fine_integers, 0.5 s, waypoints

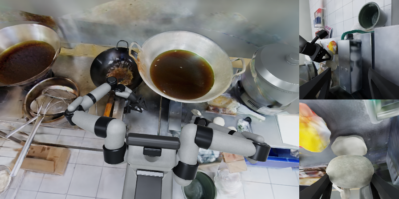R 336 -265 93, 44 -15 -88, 33 95 0, 48. L 311 68 228, -36 -68 -64, 6 67 -74, 52. Camera -177 2 1185, 51 3 -86, 9 -100 1
33619,-26469,9344,4386,26218,-1080,4811,31064,6822,22845,-2908,-25733,11299,5191

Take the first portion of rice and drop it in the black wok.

30871,-16377,14187,514,23308,4093,4639,31060,6817,22845,-2932,-25730,11286,5238
